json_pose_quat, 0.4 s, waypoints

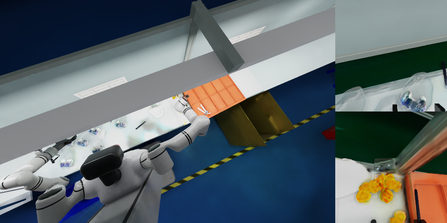R 342 -587 82, 37 -39 -84, -1 -91 42, 5. L 331 334 232, 56 -13 -82, -23 -97 -1, 64. Camera 49 -291 1020, 23 -10 -97, -39 -92 0
{"right": {"position": [0.342, -0.587, 0.082], "rotation": [0.210, 0.959, 0.037, 0.185], "gripper": 0.005}, "left": {"position": [0.331, 0.334, 0.232], "rotation": [0.032, 0.947, -0.113, 0.300], "gripper": 0.064}}

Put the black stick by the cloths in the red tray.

{"right": {"position": [0.358, -0.667, 0.084], "rotation": [0.242, 0.948, 0.085, 0.187], "gripper": 0.000}}
